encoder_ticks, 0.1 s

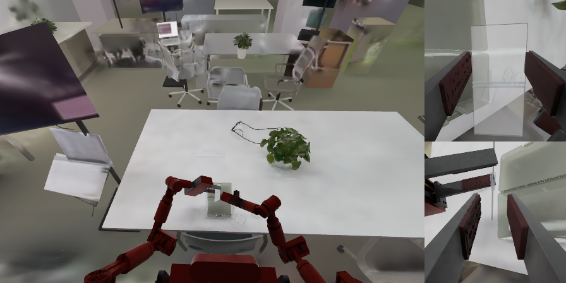R joints 143 -100 -110 -94 23 96 50, 473 -18 190, 57 51 -65, 0 -79 -61, 23. L joints -127 -109 108 -84 -33 86 -41, 541 26 152, 24 -75 -62, 0 -64 77, 48. Camera -63 16 1156, 71 3 -71, 3 -100 -1
3672,909,793,980,2313,3137,2618,23,600,812,3275,1087,1677,3031,1581,48

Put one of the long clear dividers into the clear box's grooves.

3677,920,783,980,2331,3133,2631,22,617,819,3312,1065,1680,3002,1521,37
